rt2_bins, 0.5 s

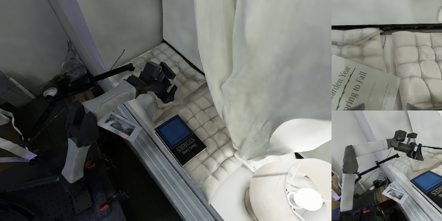R 555 174 146, 77 -1 -64, 5 -100 7, 74. Camera 297 -271 891, 24 43 -87, 88 -48 0

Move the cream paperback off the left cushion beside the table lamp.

0 130 151 123 128 127 125 1
